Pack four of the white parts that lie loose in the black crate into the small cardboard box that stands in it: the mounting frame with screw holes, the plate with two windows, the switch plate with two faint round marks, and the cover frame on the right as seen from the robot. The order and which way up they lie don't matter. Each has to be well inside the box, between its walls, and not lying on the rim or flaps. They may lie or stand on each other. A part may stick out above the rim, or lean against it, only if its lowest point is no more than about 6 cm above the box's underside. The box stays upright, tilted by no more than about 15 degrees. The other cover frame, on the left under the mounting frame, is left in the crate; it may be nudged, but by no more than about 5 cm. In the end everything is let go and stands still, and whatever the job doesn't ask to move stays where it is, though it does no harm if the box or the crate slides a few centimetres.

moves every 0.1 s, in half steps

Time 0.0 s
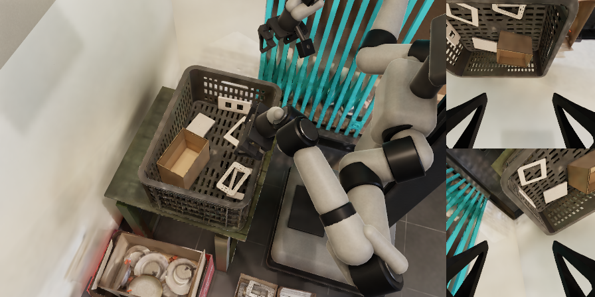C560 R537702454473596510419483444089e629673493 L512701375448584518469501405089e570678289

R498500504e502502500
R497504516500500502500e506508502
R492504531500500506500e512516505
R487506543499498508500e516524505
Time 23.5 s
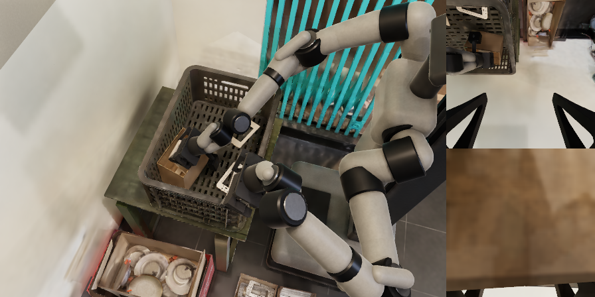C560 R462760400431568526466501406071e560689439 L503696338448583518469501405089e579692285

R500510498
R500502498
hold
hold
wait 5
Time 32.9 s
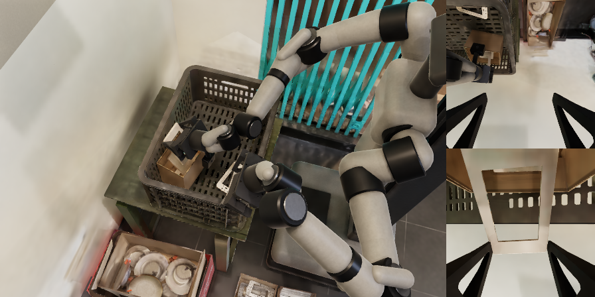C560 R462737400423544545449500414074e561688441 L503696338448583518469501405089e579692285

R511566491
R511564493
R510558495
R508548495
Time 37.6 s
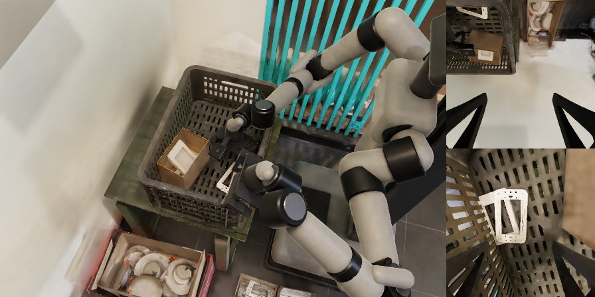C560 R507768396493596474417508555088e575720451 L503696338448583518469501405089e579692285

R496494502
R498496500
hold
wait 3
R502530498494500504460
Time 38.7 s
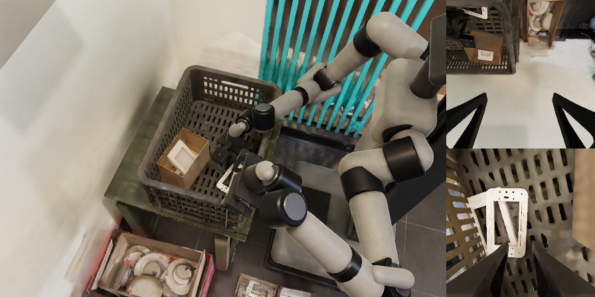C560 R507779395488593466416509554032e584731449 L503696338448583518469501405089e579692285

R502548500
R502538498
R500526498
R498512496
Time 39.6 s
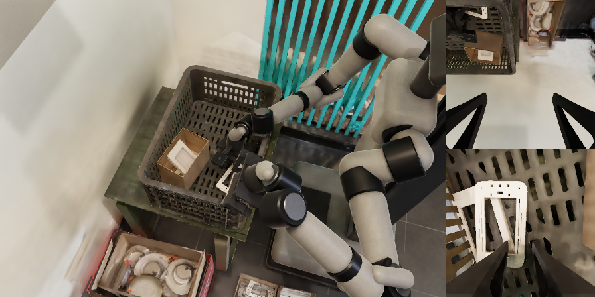C560 R507785396488593466416509554032e587734447 L503696338448583518469501405089e579692285

R500504498
hold
hold
hold
hold
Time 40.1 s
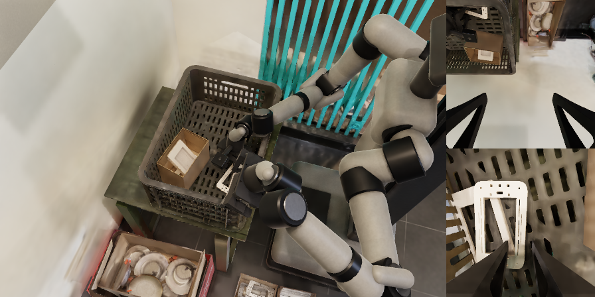C560 R507786395488593466416509554032e587735447 L503696338448583518469501405089e579692285

R500500500500500500468
R500500500500500500468
R500500500500500500483
R500500500500500500489
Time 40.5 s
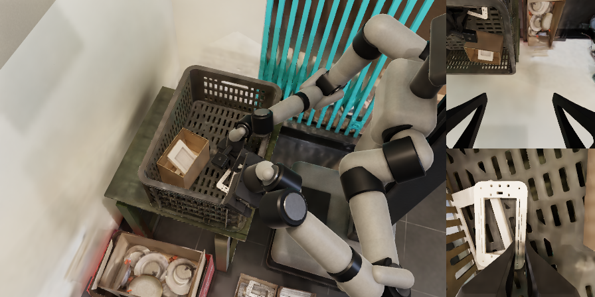C560 R507786395488593466416509554012e586734447 L503696338448583518469501405089e579692285

R500500500500500500489
R500500500500500500489
R500490500
R498482502
R490452503510490503490
R480420503518478507490
R467410508529466512490
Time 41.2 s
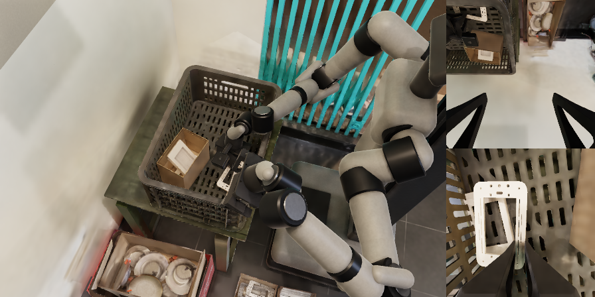C560 R506779395490595471412505547012e582729449 L503696338448583518469501405089e579692285

R463418513537458515490
R467430512539452513490
R465432512539452513490
R463434509539454515490
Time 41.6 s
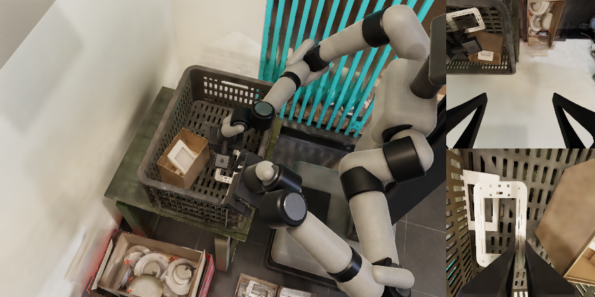C560 R500765396487599492402488516012e571711453 L503696338448583518469501405089e579692285

R464434505539454515490e460394497
R462436503539452513490e465392491
R456432505539452515490
R456436503539454515490
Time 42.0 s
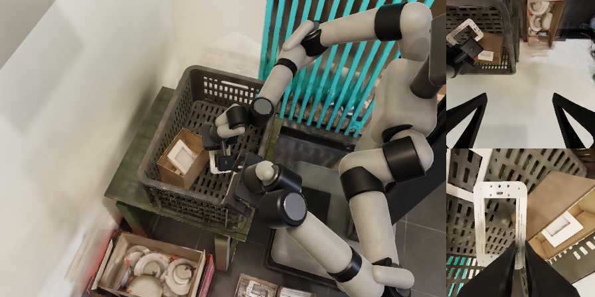C560 R491752397476596513405479477012e565692452 L503696338448583518469501405089e579692285

R460444501541454513490
R456446499539454513490e488426475
R450444498539454515490e490426475
R448446496539454515490
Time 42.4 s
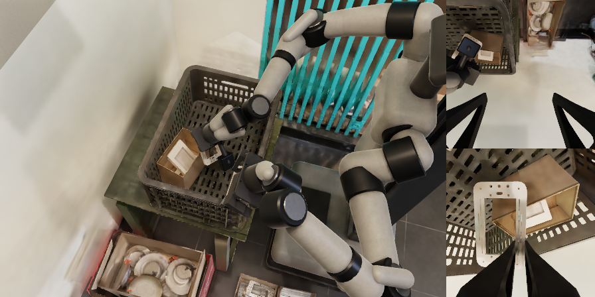C560 R481741397458586529424484437012e562678447 L503696338448583518469501405089e579692285

R446450494539454513490
R434456491537456513490
R423460488533460512490
R433476483521474510490
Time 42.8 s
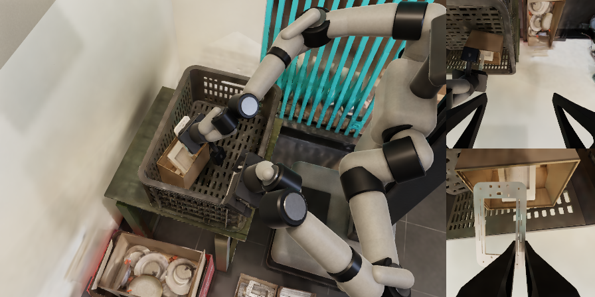C560 R468735396442574535447498415012e560672440 L503696338448583518469501405089e579692285

R447490480510486505490
R471496482504494502490
R489500487
R498504494
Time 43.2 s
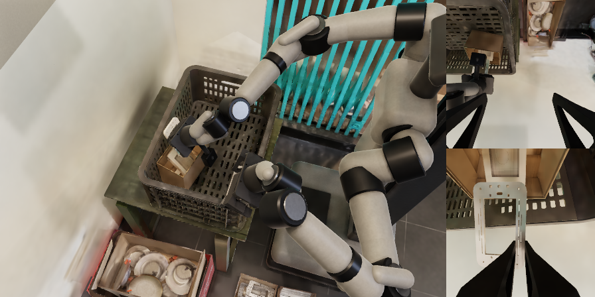C560 R462733393439571534451500413012e559672434 L503696338448583518469501405089e579692285

hold
hold
hold
R504528498
R506554496
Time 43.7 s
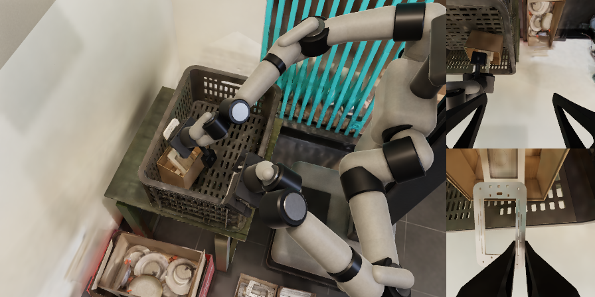C560 R462736393439571534451500413012e559674433 L503696338448583518469501405089e579692285

R510574495
R511572493498500498490
R509566491
R509564493
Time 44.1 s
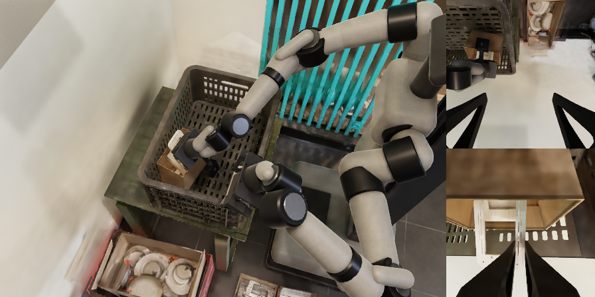C560 R463751392439572534451500413012e558681431 L503696338448583518469501405089e579692285

R509556493
R509548493
R504532494
R502522496
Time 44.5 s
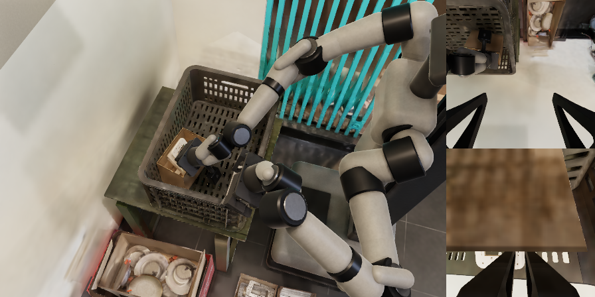C560 R465759391440572534451500413011e558686429 L503696338448583518469501405089e579692285

R500510500
R502504500e502510506
Re501508508
hold
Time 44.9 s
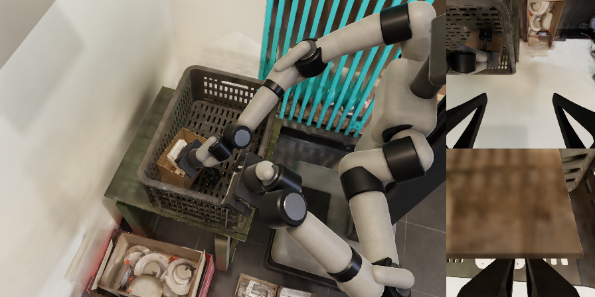C560 R465760390439572533452500412011e558688429 L503696338448583518469501405089e579692285

R502500504
R500500504
hold
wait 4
R500500500500500500520
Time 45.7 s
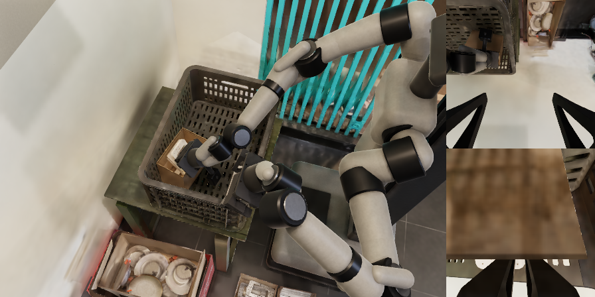C560 R465760391439572534451500413011e558688429 L503696338448583518469501405089e579692285

R502500500500500500520
R506492496498500500516
R513484493
R520460495493500489500
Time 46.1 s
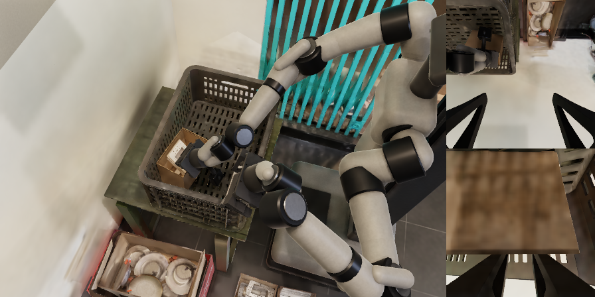C560 R467758389441574532452499412029e559686432 L503696338448583518469501405089e579692285

R528438500487500479500
R523406516482502467500
R522396528479500458500
R508396535481502465500
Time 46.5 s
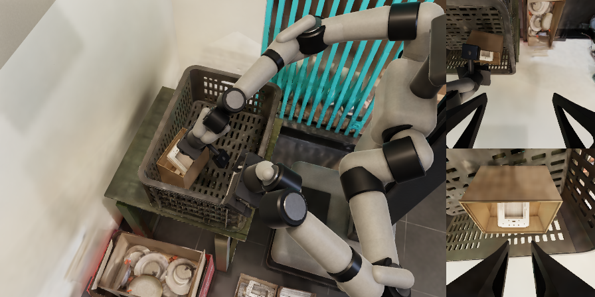C560 R472740392461590520451499413029e559676439 L503696338448583518469501405089e579692285

R502412532484500469500
R499442520491500481500
R495462508496500494500
R503486492
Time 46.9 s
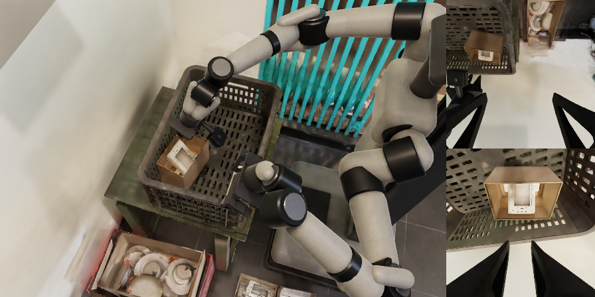C560 R472730396472595516451499413029e559671440 L503696338448583518469501405089e579692285

R502494494
R502498494
R502498494
R502498494
R502498494
R502498496
